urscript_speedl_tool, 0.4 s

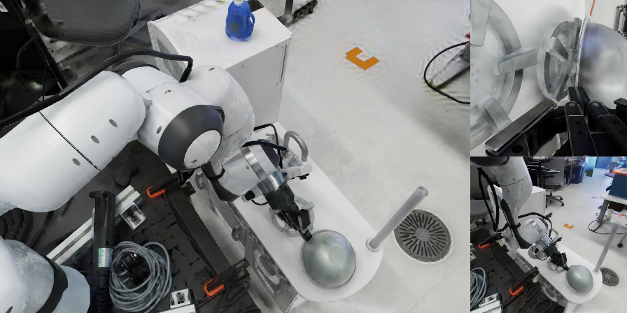R 197 1042 377, 56 55 -62, 37 -84 -40, 5. Camera 1113, 0 86 52, 100 0 0

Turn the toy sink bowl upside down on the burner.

speedl(in_tool([-0.002, -0.002, 0.002, 0.01, 0.00, 0.00]), a=5)
rq_move(255)
